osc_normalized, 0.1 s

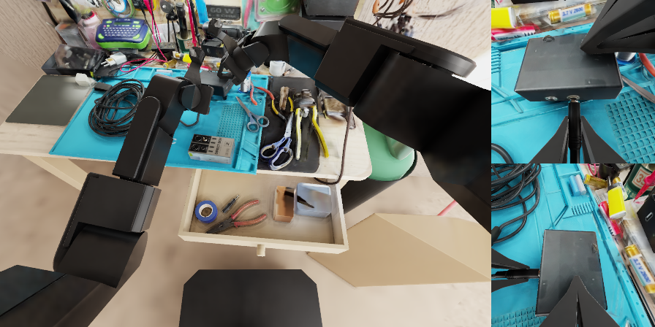R 737 90 69, 27 65 -71, 93 -36 2, 0. L 672 133 40, 65 -23 -73, -34 -94 0, 13. Base. Camera 220 24 470, 50 0 -87, 0 -100 0

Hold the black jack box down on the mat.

[0.000, 0.000, 0.000, -0.001, 0.000, -0.005, 1.00, 0.000, 0.000, 0.000, 0.000, 0.000, 0.000, 1.00, 0.000, 0.000, 0.000]
